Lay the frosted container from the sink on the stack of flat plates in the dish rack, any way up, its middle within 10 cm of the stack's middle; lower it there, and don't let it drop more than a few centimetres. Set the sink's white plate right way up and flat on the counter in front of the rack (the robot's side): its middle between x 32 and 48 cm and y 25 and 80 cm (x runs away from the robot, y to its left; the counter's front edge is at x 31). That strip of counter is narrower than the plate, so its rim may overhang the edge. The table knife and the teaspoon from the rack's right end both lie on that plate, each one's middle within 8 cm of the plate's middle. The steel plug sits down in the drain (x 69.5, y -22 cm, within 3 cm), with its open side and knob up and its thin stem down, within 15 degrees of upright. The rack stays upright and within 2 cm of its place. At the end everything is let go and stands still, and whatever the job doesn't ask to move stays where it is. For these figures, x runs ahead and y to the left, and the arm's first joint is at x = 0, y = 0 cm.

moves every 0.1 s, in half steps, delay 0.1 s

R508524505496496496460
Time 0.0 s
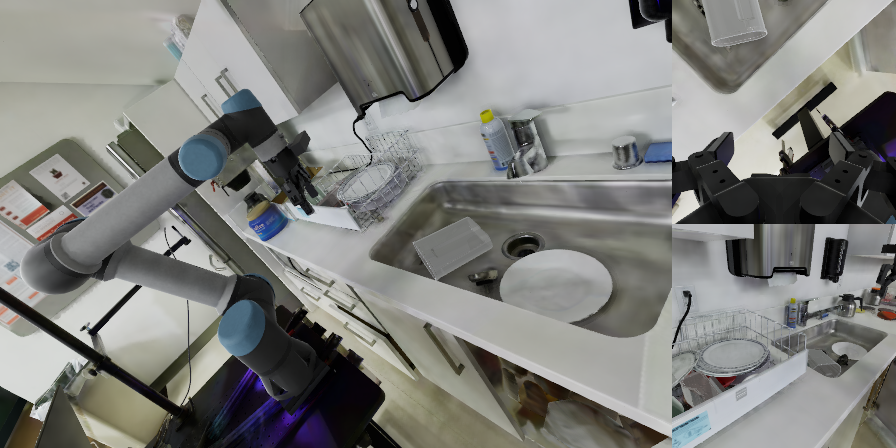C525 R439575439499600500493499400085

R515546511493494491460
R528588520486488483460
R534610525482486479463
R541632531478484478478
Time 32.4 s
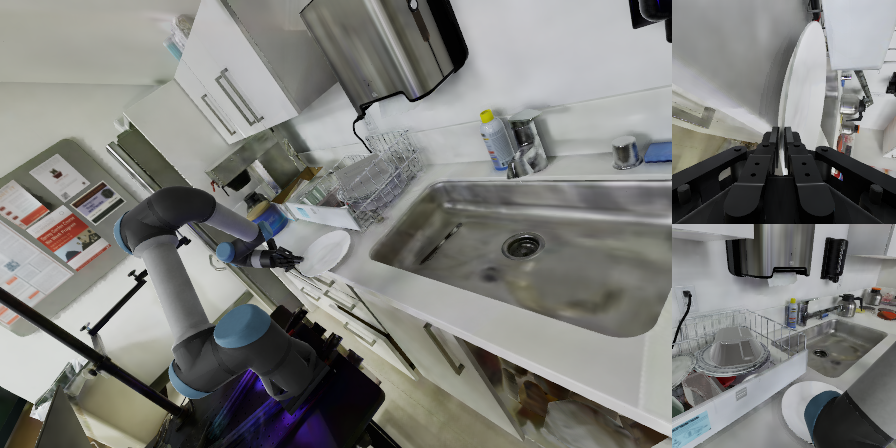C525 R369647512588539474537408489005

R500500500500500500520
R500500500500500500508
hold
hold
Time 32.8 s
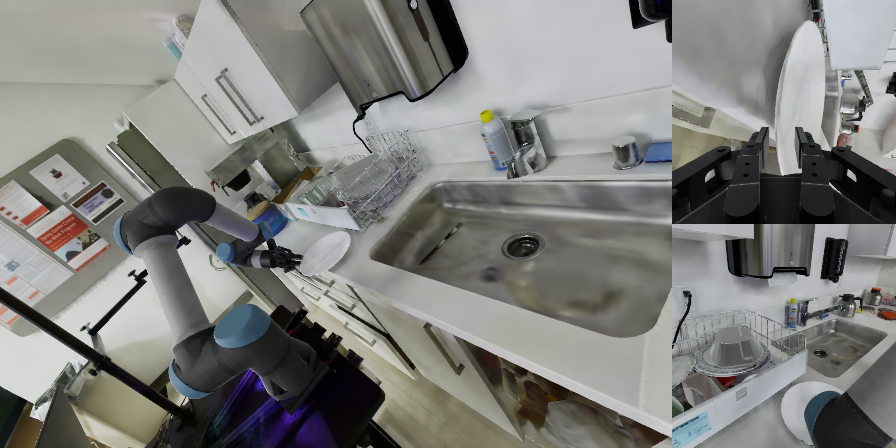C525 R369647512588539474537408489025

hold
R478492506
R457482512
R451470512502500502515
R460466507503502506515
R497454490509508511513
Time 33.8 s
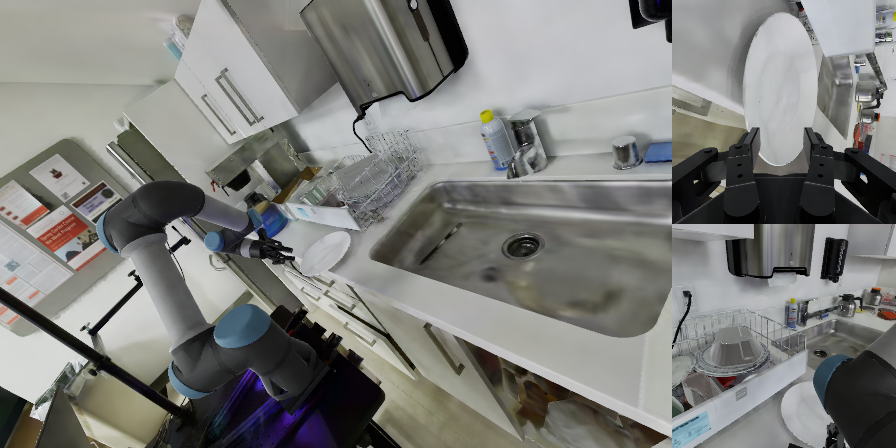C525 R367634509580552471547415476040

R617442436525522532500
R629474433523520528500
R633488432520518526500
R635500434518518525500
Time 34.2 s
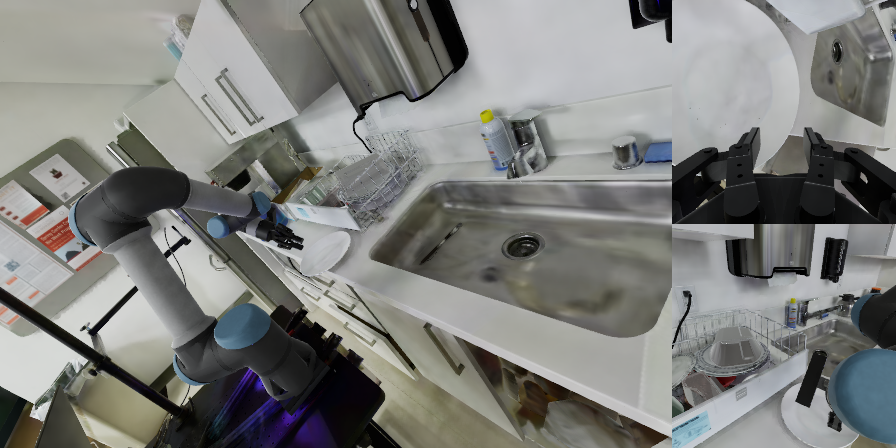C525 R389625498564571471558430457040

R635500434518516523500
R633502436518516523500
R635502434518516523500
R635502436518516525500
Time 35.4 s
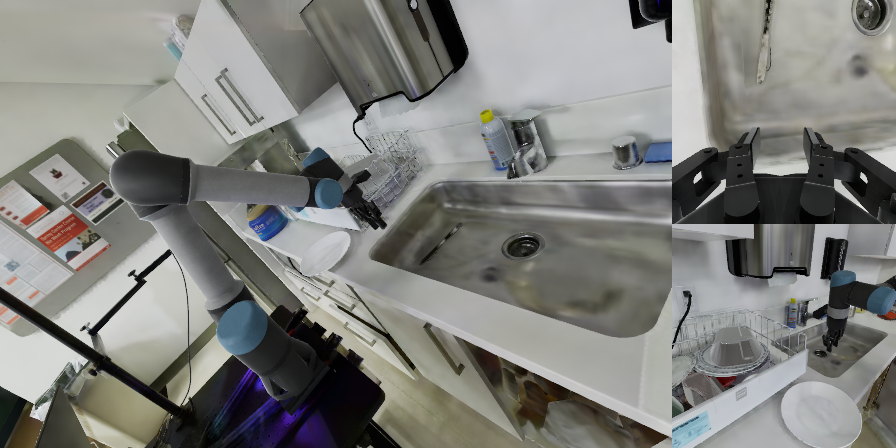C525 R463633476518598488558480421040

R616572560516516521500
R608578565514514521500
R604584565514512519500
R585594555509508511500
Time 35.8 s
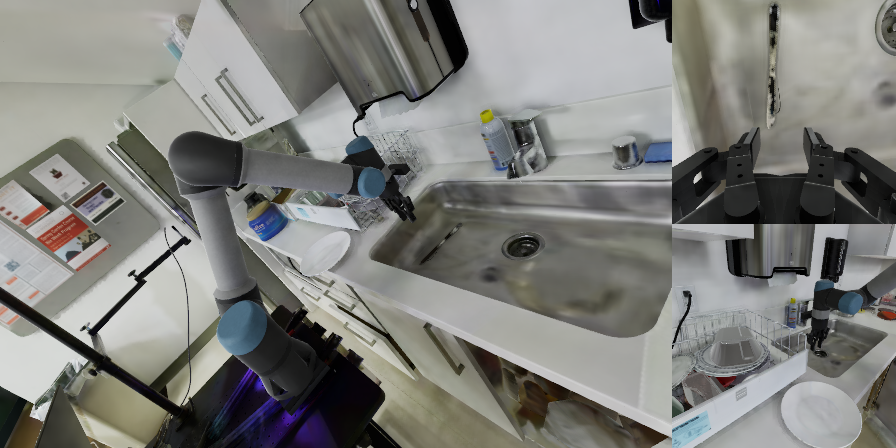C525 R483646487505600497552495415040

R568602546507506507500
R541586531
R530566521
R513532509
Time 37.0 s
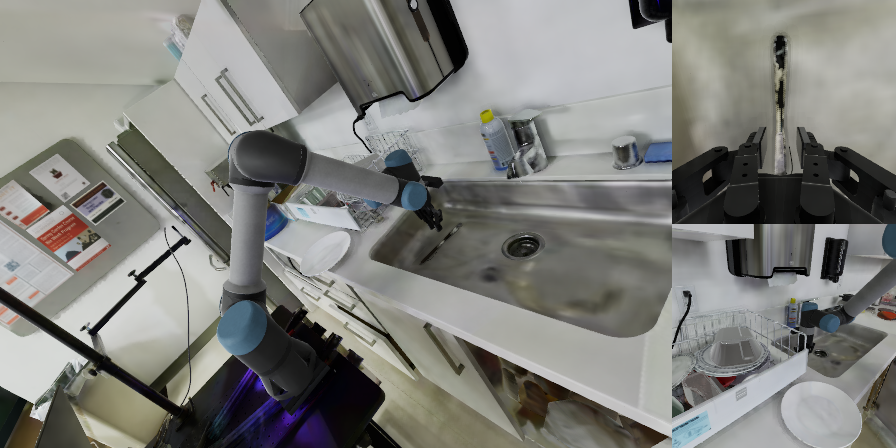C525 R496674496500600500549500413028

R494566501
R498546500
R498534500
R500518502
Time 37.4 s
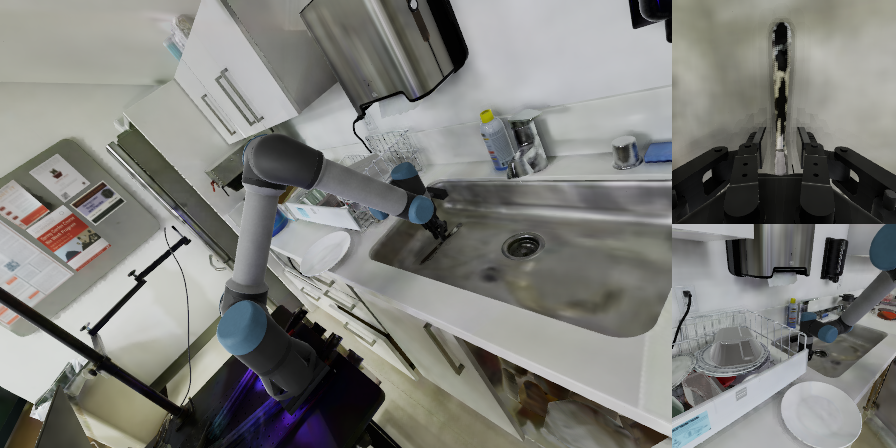C525 R495684496500600500549500413028

R498516500
R498508502
R498506500
R498502500498500500472
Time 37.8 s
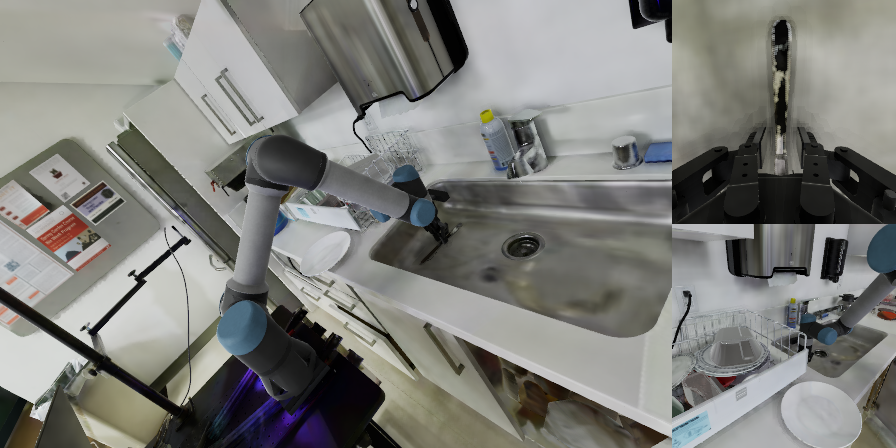C525 R496686496500600500549500413028

R498502500498500500472
R498502500498500500475
R498502500500500500490
hold
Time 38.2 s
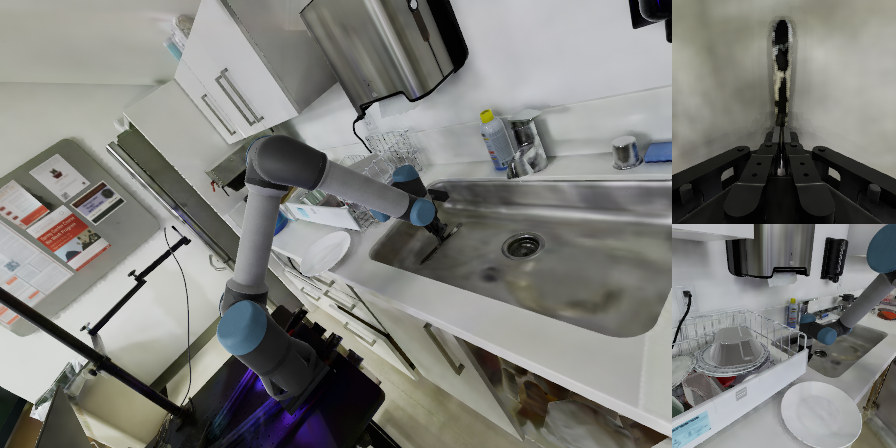C525 R495686496500600500549500413001

hold
hold
hold
R500502500500500500527
R500502500500500500527
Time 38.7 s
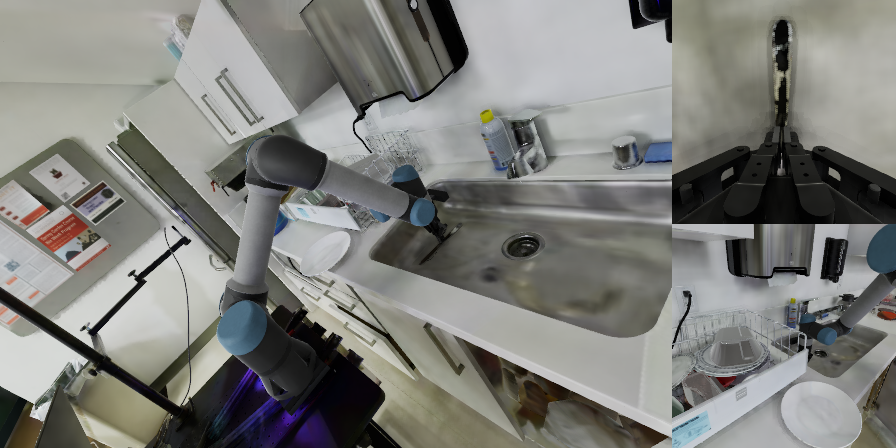C525 R495687496500600500549500413002

R500502500500500500525
R500500500500500500512
R500504500
R500508500
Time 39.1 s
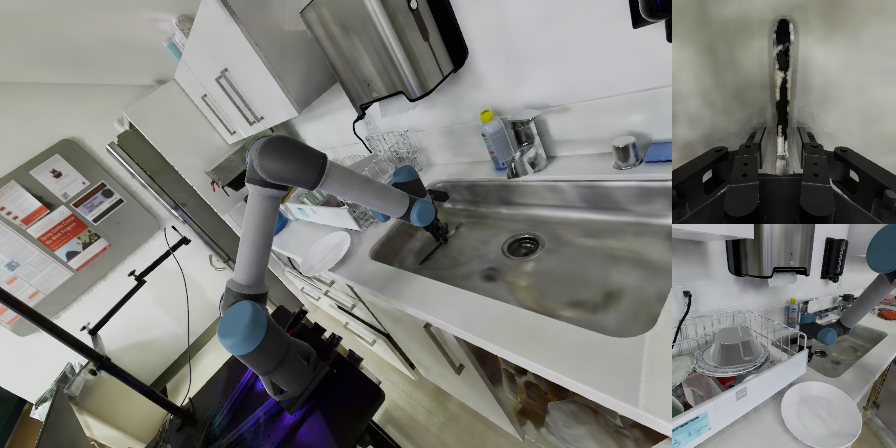C525 R495687496500600500549500413028

R500506500
hold
R500500500
R500500500
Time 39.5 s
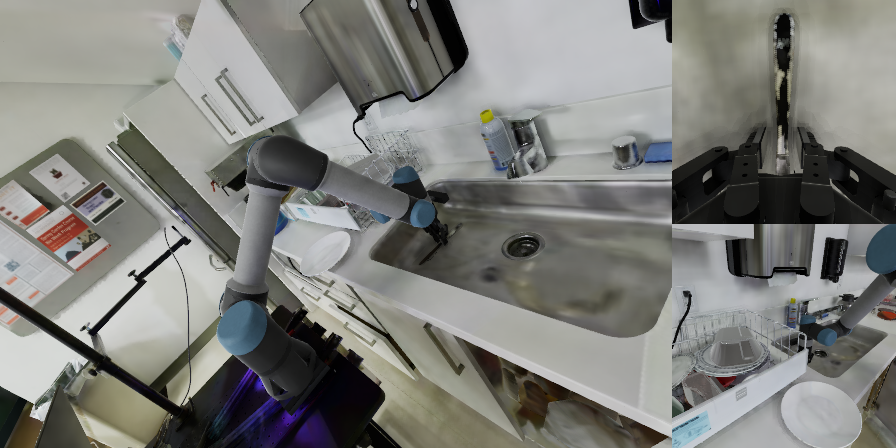C525 R495688496500600500549500413028

R500498500
R500496498
R502496500
hold
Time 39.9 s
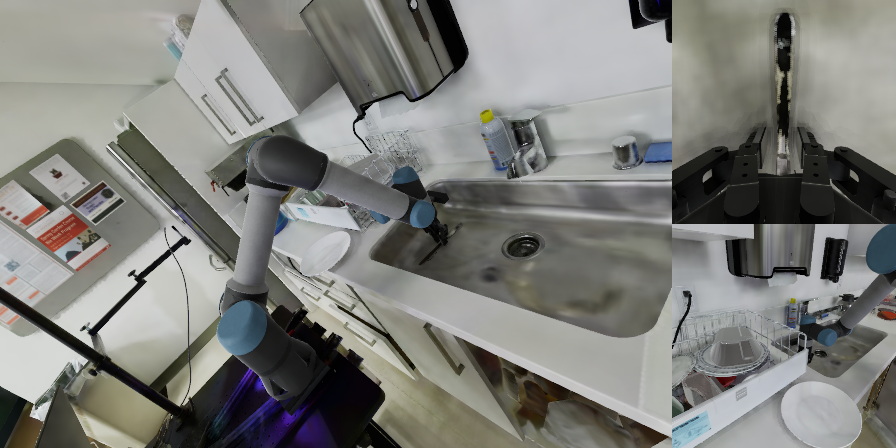C525 R495688496500600500549500413028

hold
R500496500500500500472
R500494500500500500472
R502496500500500500475
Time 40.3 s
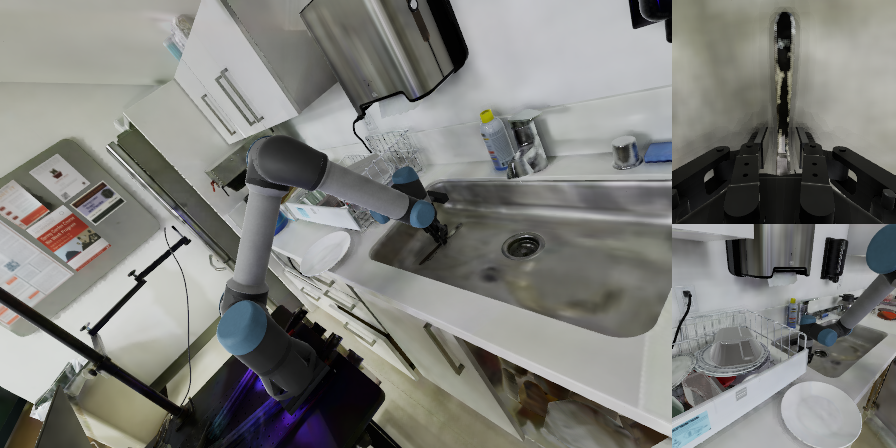C525 R494688496500600500549500413019

R502496500500500500488
R502498500500500500488
R502498500500500500488
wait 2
R500472500
R500446500
R496412496500502500490
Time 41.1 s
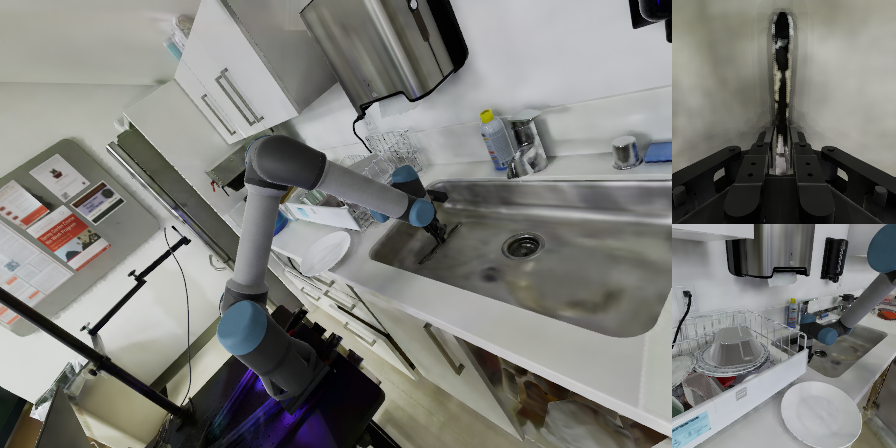C525 R494685496500600500549500413013

R493398493500506500490
R486376481500514500490
R482364473500522500490
R469360465500530500490
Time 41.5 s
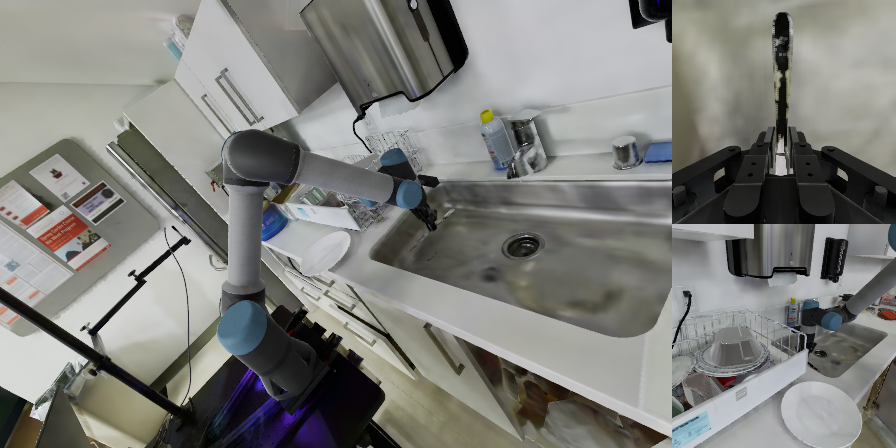C525 R493666494500600500545500411013

R461364463500534500490
R436384453500544500490
R417400449500552500490
R392432441500562500490
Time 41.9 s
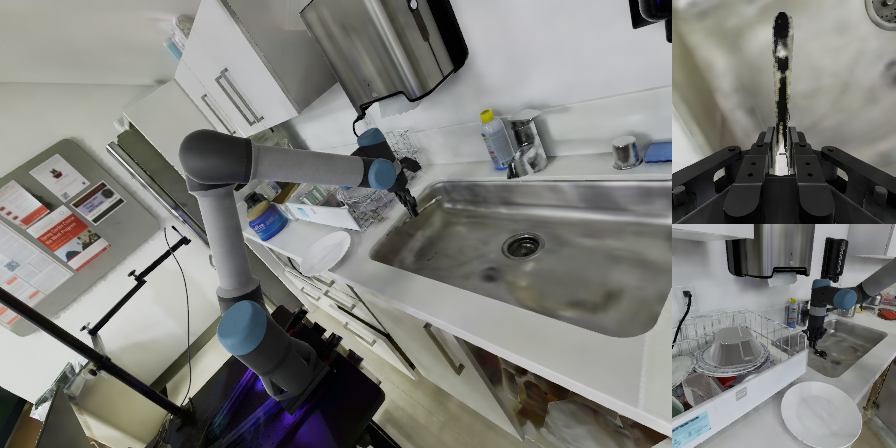C525 R485642487500600500523500403013

R382452438500566500490
R372472437500570500490
R368478441500570500490
R364486456500568500490
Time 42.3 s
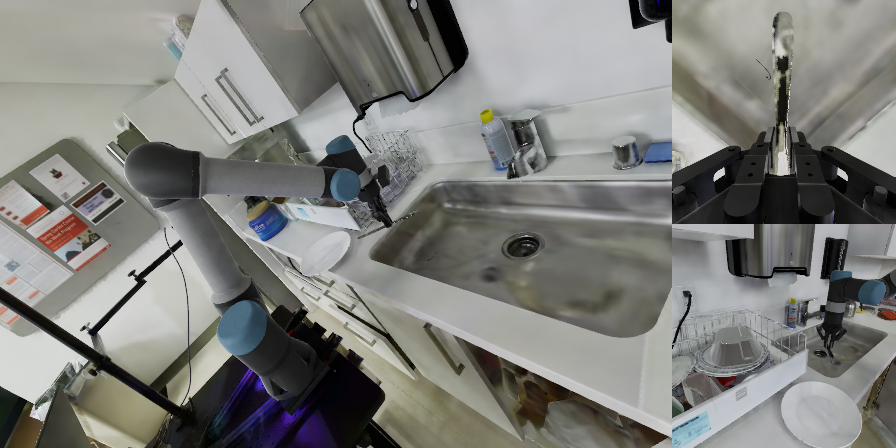C525 R464634476500600500482500402013

R357488468500566500490
R353492495500562500490
R353496515500558500490
R359502544500548500490
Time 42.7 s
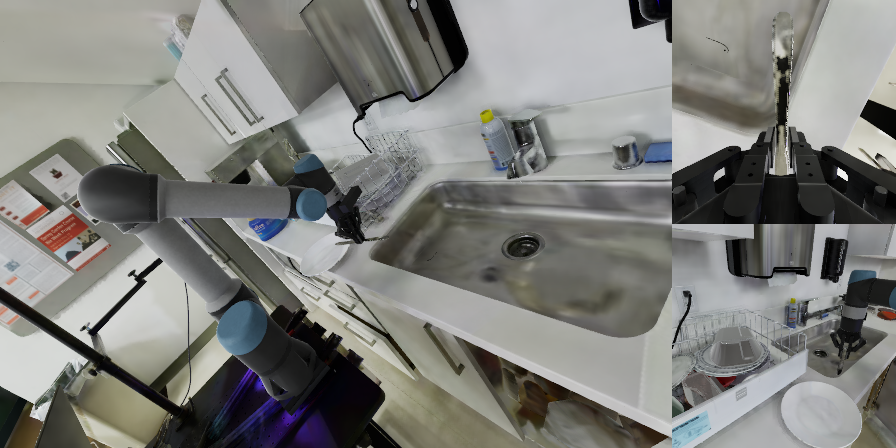C525 R438632471500600500444500417013

R365506560500540500490
R370508578500532500490
R373512583500530500490
R381512587500528500490
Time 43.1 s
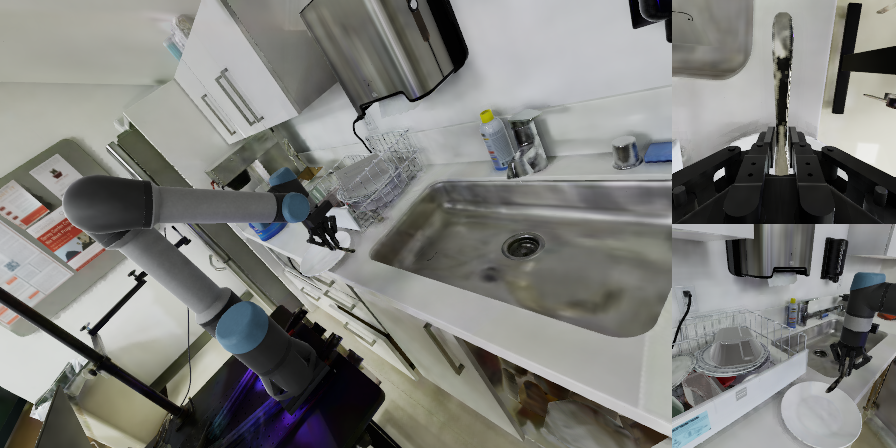C525 R414632482500600500425500434013

R383512586500528500490
R408514570500522500490
R426520555500516500490
R459530534500508500490
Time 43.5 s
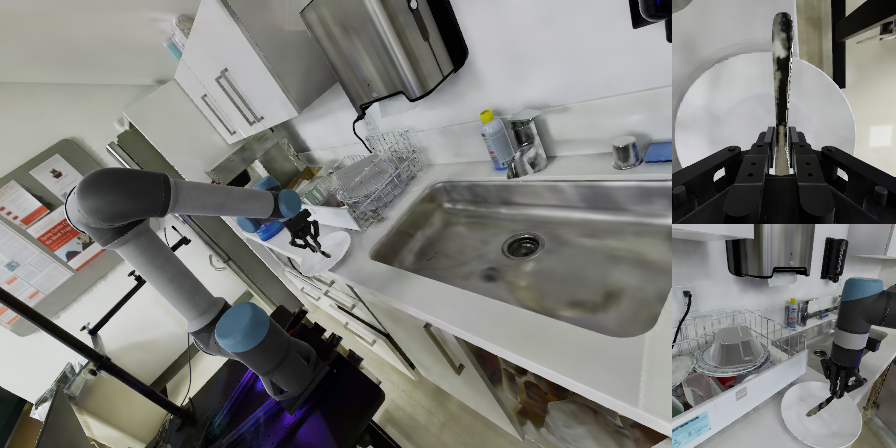C525 R395634496500600500416500446013

R472538525
R487542515
R489542513
R493528507
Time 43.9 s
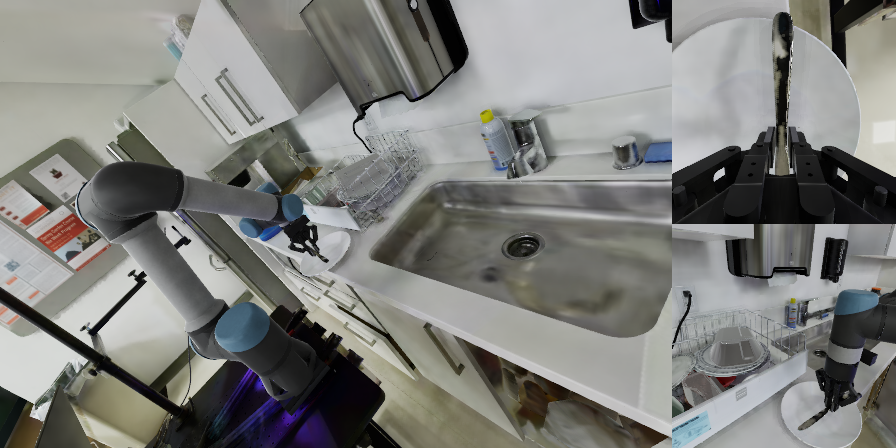C525 R391640500500600500414500448013

R494516503
R498504498
R498504498
R498504498
R498504498
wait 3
R500500500500500500518
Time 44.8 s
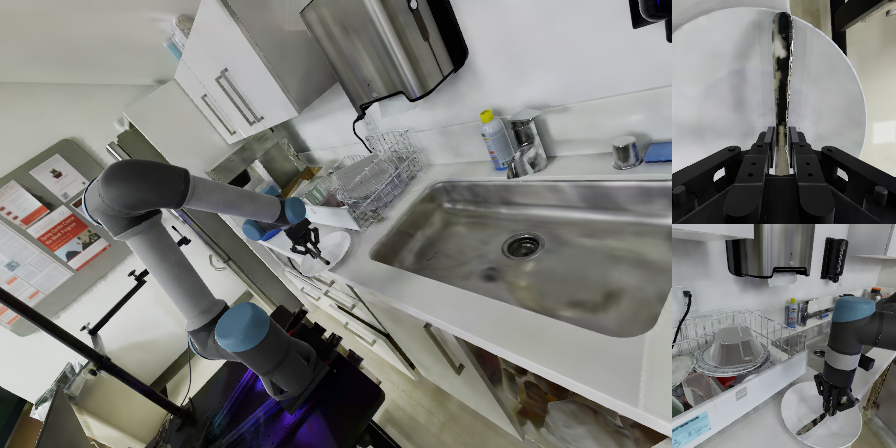C525 R390643501500600500414500448013

R500500500500500500518
R500500500500500500518
R500500500500500500508
hold
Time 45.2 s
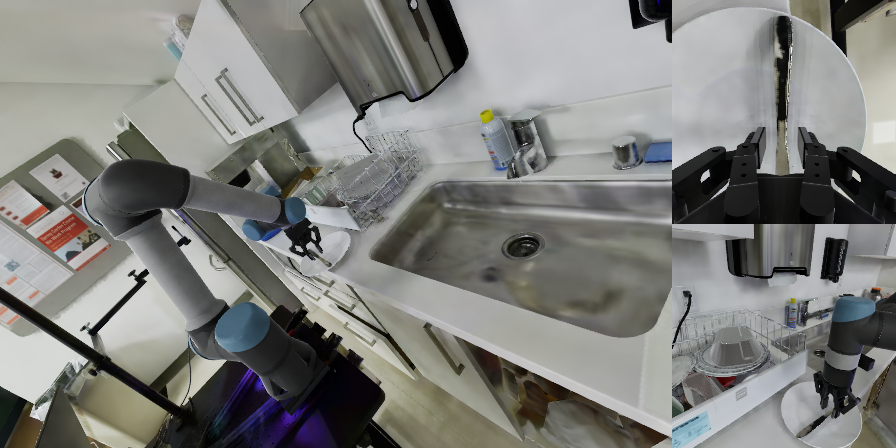C525 R390643501500600500414500448030

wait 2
R502478496502502502500
R505456492
R519442486504502502520
R531444483504500502520
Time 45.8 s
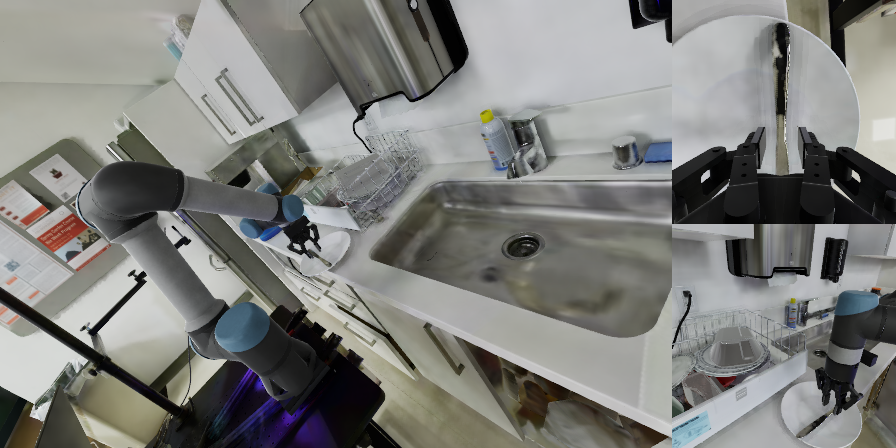C525 R391639500499600501414500449032

R562460477512502505517
R586474472517502509505
R617488464525504512500
R629490463527504514500
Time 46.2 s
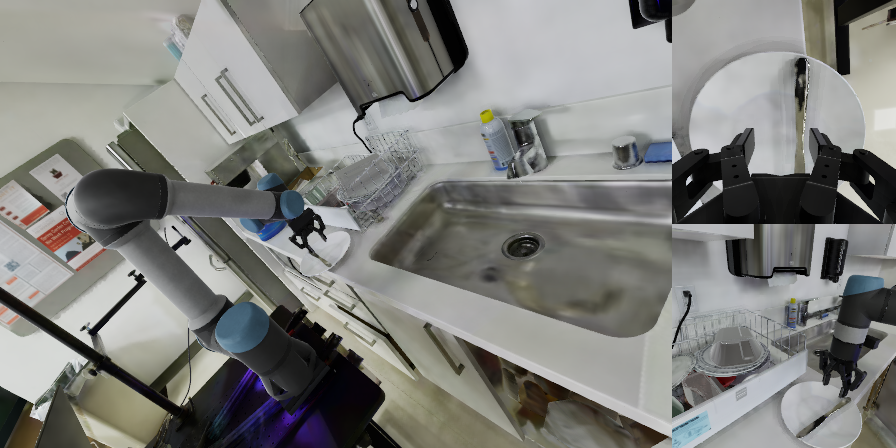C525 R402633496495600508413500450050

R637492460529504516500
R638494466529504516500
R639496484529504516500
R639500500531504515500
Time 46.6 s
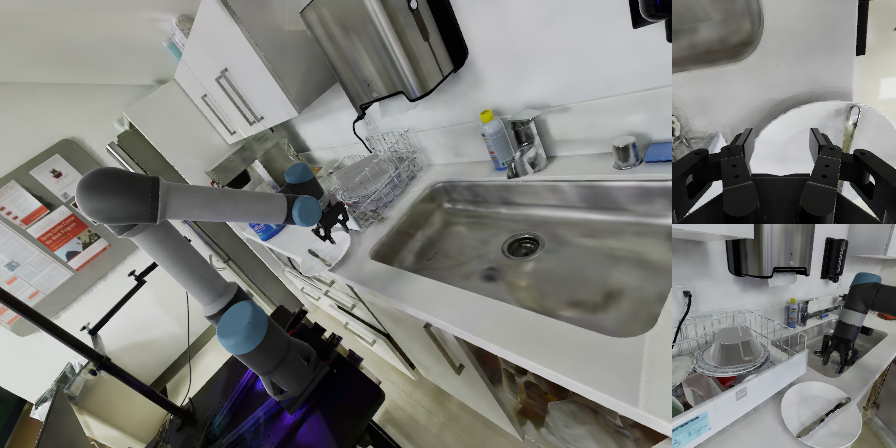C525 R426632489486596526412500452050

R630504535529504516500
R617506556529504516500
R601508580527504516500
R592508584527504514500
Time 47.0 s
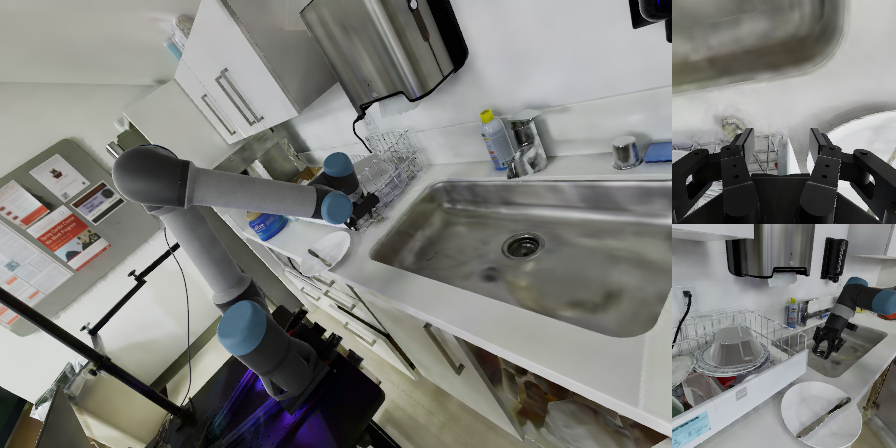C525 R448633496478587543411500455050

R568508570521504510500
R553506552515502507500
R526502524506502503500
R515500511
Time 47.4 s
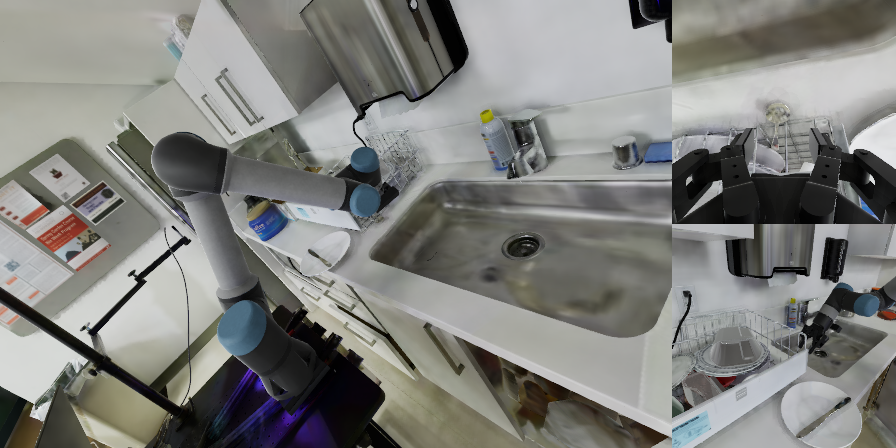C525 R460634507474580554410500457050

R504498500
R504498500
R504498500
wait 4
R493520513500492500500
R486540523500484500500
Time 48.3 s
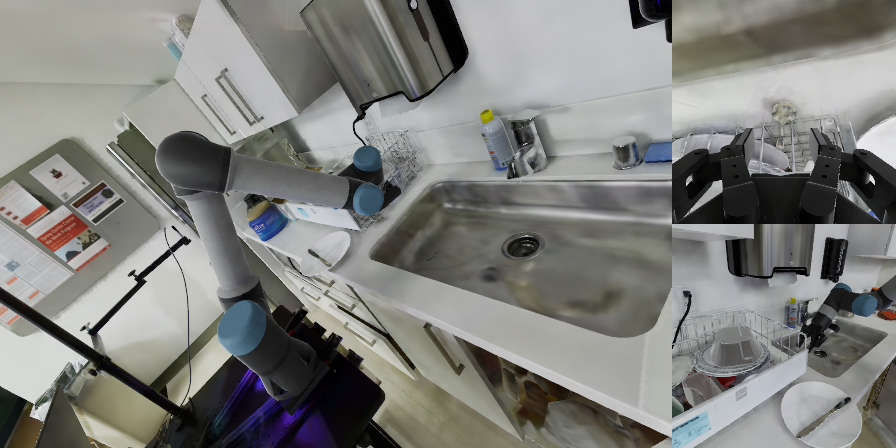C525 R461634508474580554410500457050

R481558534500480500500
R481560536500480498500
R485552531500486498500
R486542525500492500500
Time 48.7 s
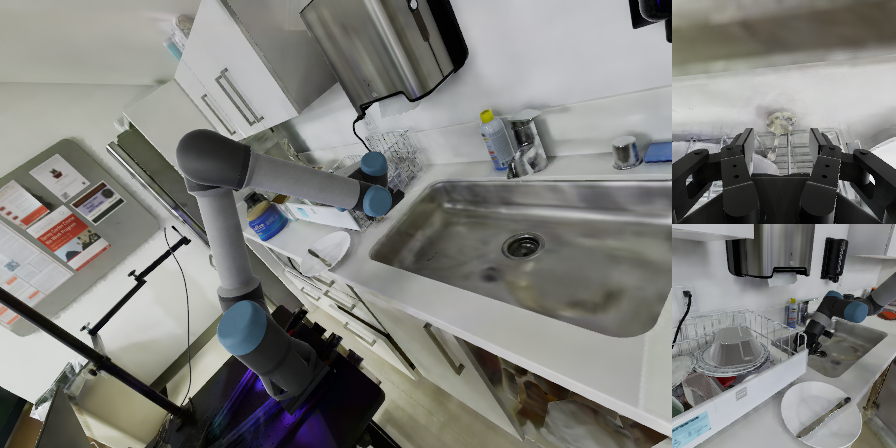C525 R458643513468580551415500447050

R488532519
R486530519
R491518513
R495508506
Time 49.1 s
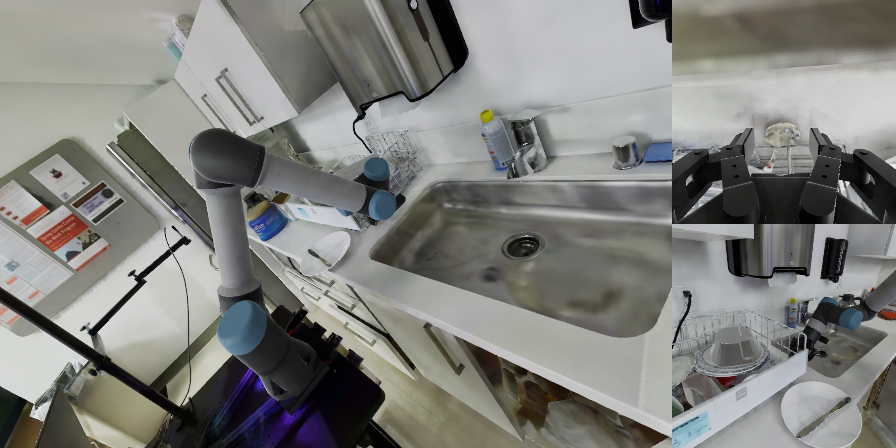C525 R456649517467580551416500445050

R498502502500500500460
R498502500500500500460
R498502500498500500460
R498500500498500500467
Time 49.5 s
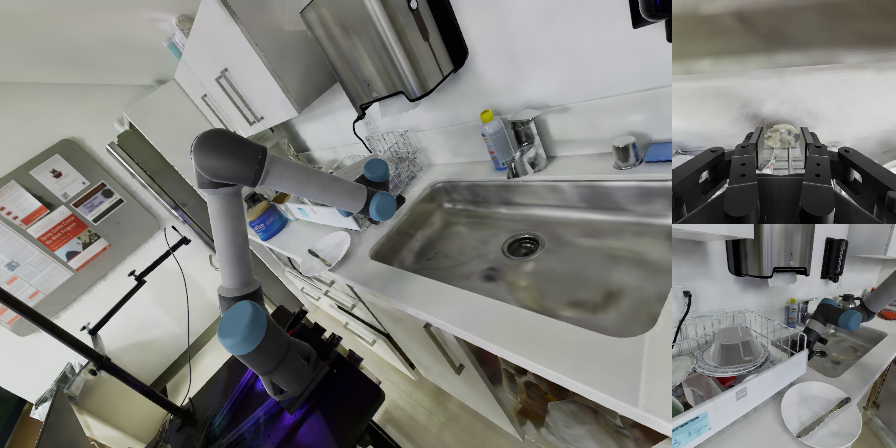C525 R456650517467580551416500445032

R498500500500500500468
R498500500500500500468
R505498484
R511496465
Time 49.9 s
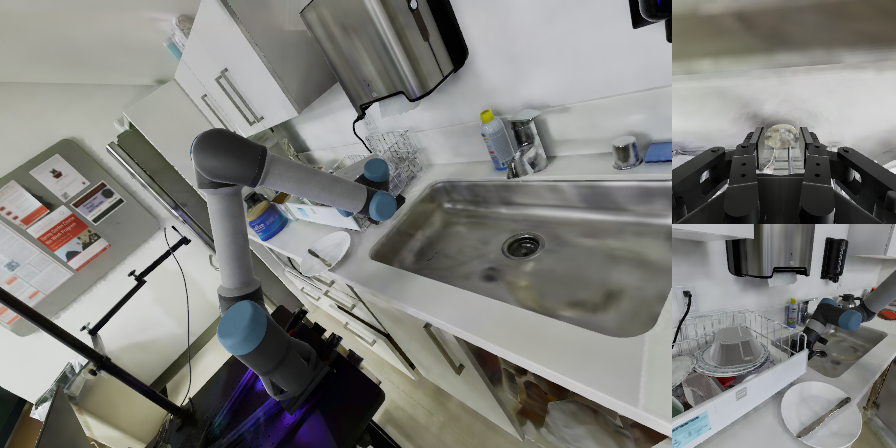C525 R456650517467580550416500445032

R521492440
R526490429
R533488417
R534488411
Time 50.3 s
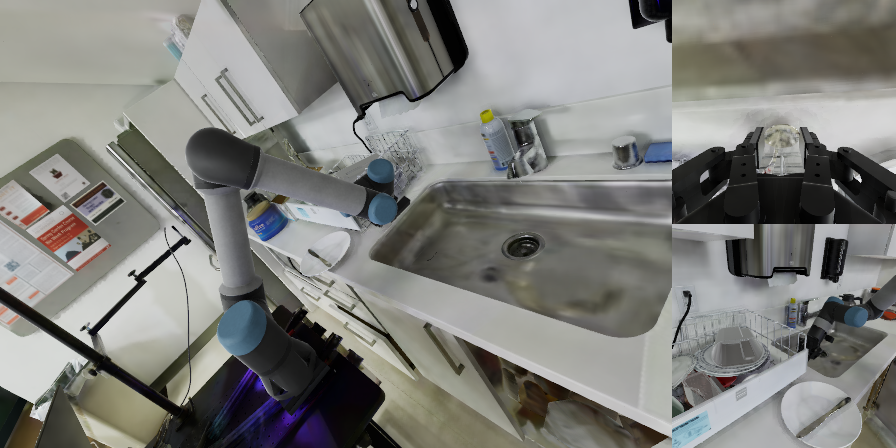C525 R459649507467580550416500445032

R534486407
R532486409
R507484419500496500490
R486484429500494500490
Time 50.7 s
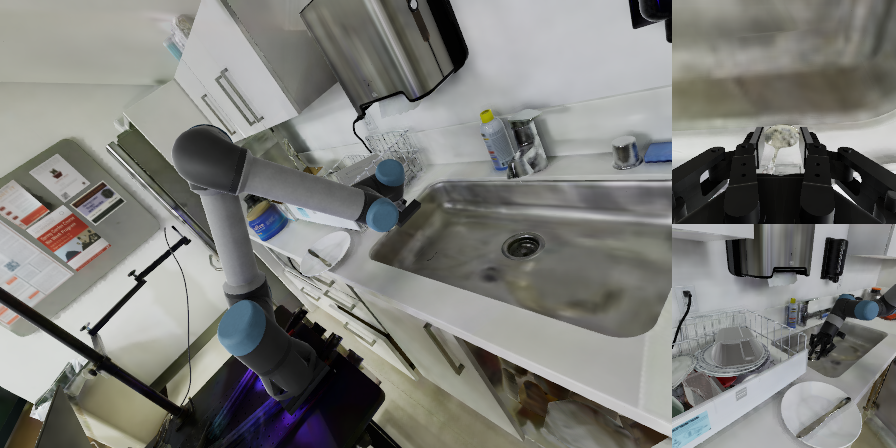C525 R465646491467580550416500445032

R440476429500488500490
R415470425500486498490
R389464427500482498490
R384466434500484498490
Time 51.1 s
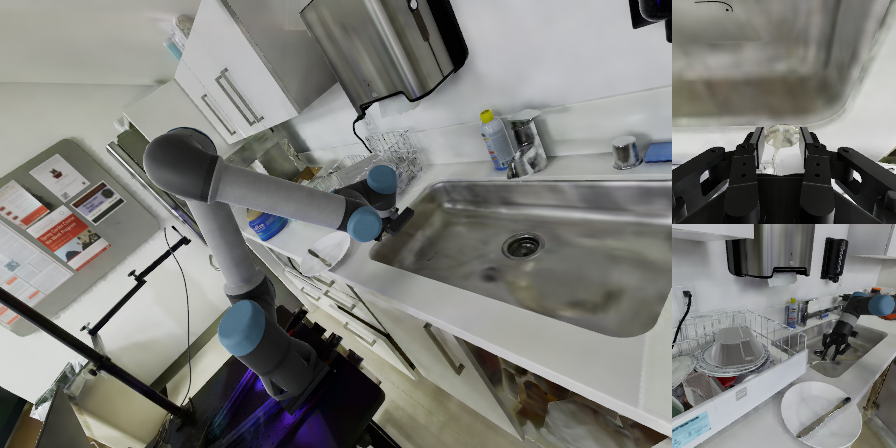C525 R454642478463580547421500439032

R381472468500486500490
R383478498500490500490
R386488548500492500490
R386494576
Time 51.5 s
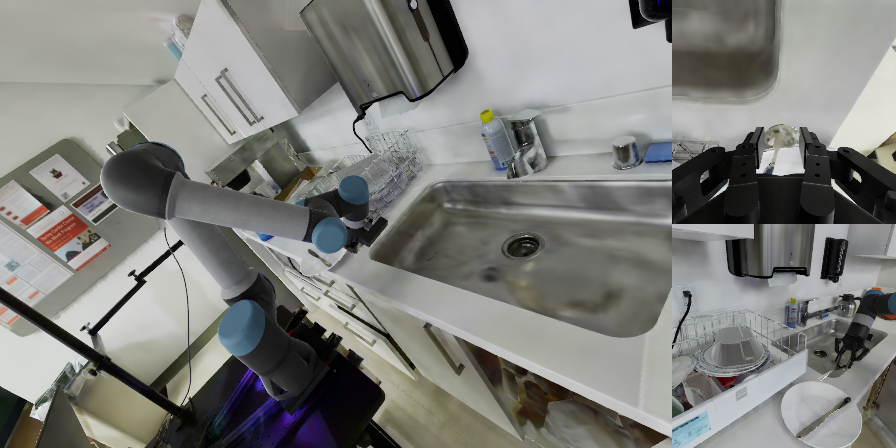C525 R434638474460580544426500433032

R392500600
R398500601502500500473
R421510581502500500482
R439520562500500500491
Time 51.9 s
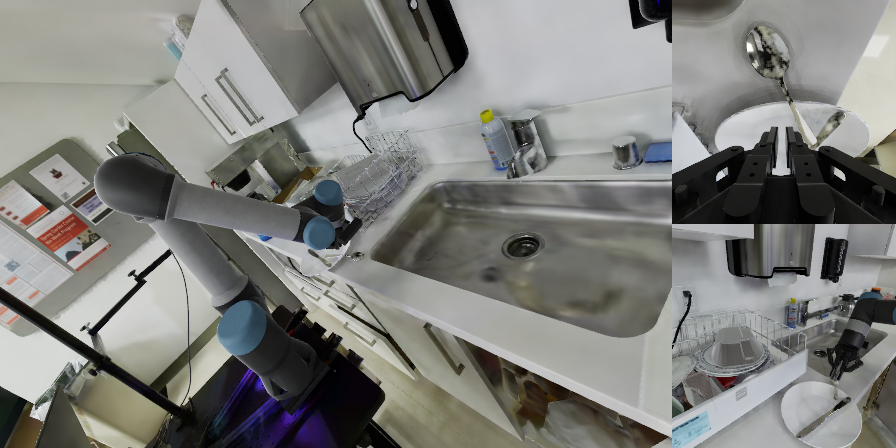C525 R415637490459580544427500432005

R500500500
R500500500
R509494493
R487508513
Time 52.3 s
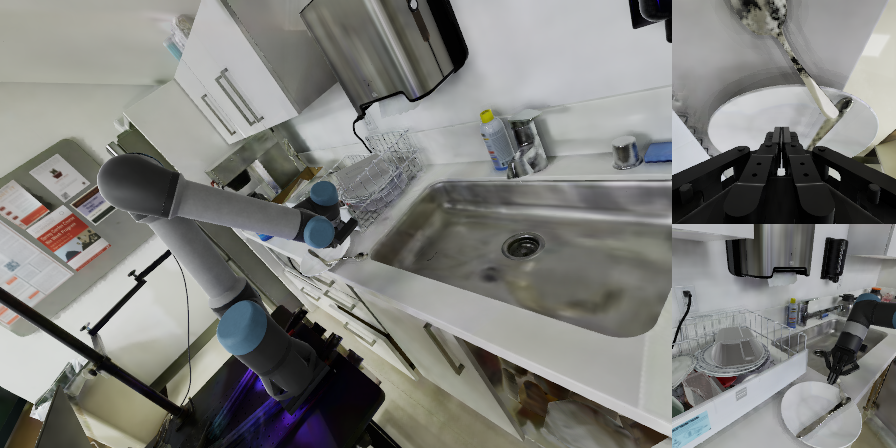C525 R412638494459580544427500432001

hold
hold
R507498491499490494523
R517498484495482490523
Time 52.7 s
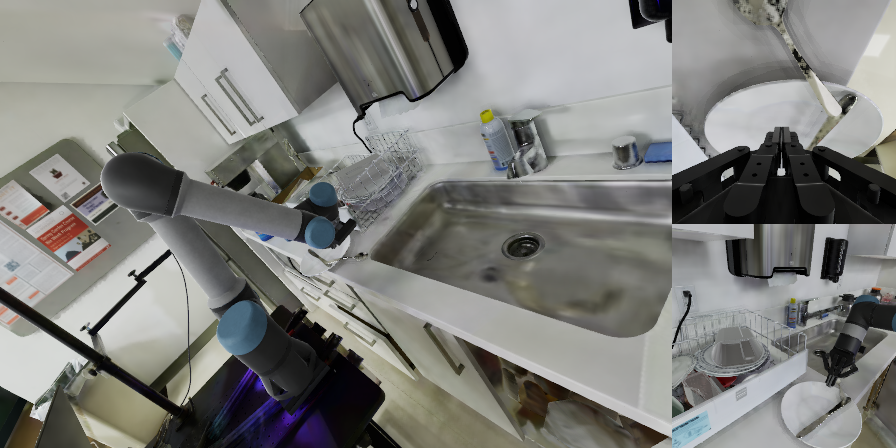C525 R411639494459580543427500431002

R532496471490466481521
R539496462488458477509
R546492456486450473500
R548492454486448473500
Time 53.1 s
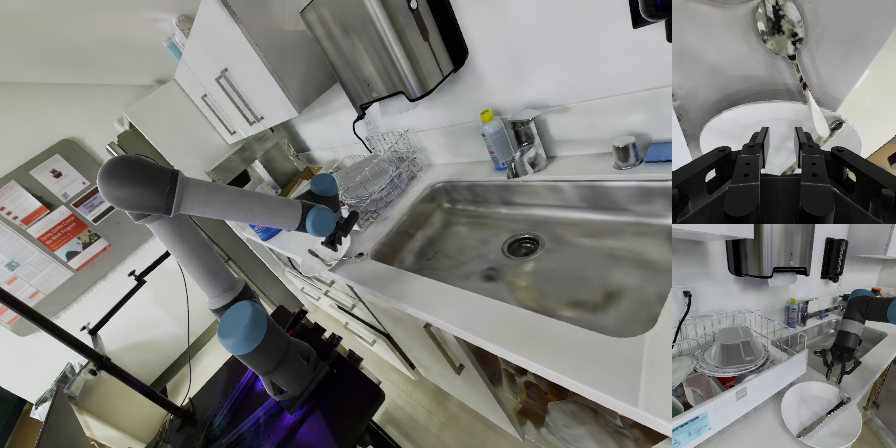C525 R416638489461587530443503418024

R547492458486450473500
R543492460488454473500
R532494471490466481500
R524494478493474485500
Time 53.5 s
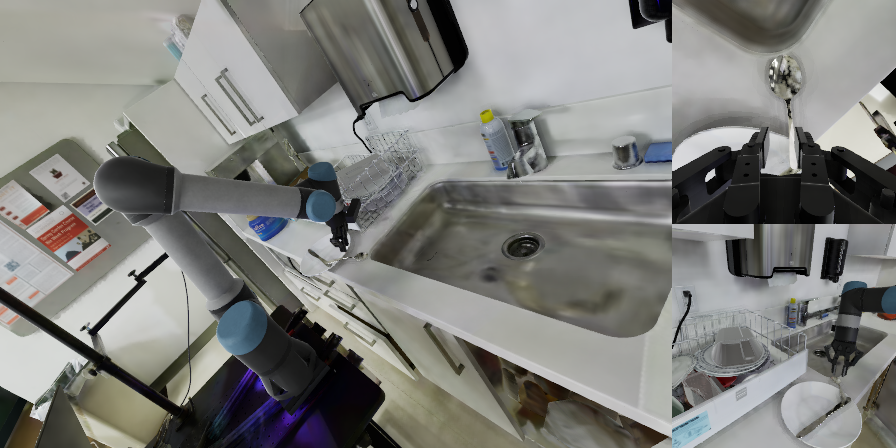C525 R424637481469594511470502405024

R513496491495486494500
R506496497498494496500
hold
hold
